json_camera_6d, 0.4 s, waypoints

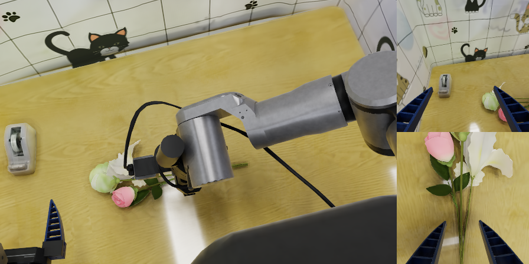R -40 84 885, -20 24 95, -17 -96 20, 55. L -307 137 696, -8 -82 57, 100 -8 3, 102. Camera 928, 0 -34 -94
{"right": {"position": [-0.040, 0.084, 0.885], "rotation": [-0.965, 0.121, -0.231, -0.169, -0.964, 0.204], "gripper": 0.055}, "left": {"position": [-0.307, 0.137, 0.696], "rotation": [-0.026, -0.567, -0.823, 0.996, -0.082, 0.026], "gripper": 0.102}}

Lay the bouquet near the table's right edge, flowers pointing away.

{"right": {"position": [-0.030, 0.079, 0.865], "rotation": [-0.944, 0.115, -0.310, -0.182, -0.964, 0.195], "gripper": 0.055}, "left": {"position": [-0.307, 0.137, 0.696], "rotation": [-0.026, -0.568, -0.823, 0.996, -0.082, 0.025], "gripper": 0.102}}
